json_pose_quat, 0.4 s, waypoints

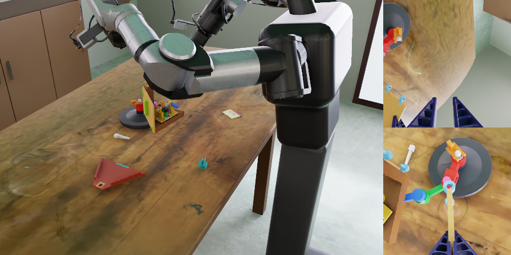R 436 -56 235, 51 35 -79, 45 -89 -11, 5. L 536 183 382, 50 -54 -68, 72 -17 67, 18. Camera -241 1130 788, 40 -76 -51, -88 -47 0
{"right": {"position": [0.436, -0.056, 0.235], "rotation": [0.125, -0.924, -0.203, -0.301], "gripper": 0.005}, "left": {"position": [0.536, 0.183, 0.382], "rotation": [0.397, 0.763, 0.507, 0.066], "gripper": 0.018}}

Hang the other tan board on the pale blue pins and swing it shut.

{"right": {"position": [0.441, -0.051, 0.225], "rotation": [0.134, -0.863, -0.332, -0.356], "gripper": 0.000}, "left": {"rotation": [0.396, 0.763, 0.507, 0.065], "gripper": 0.017}}
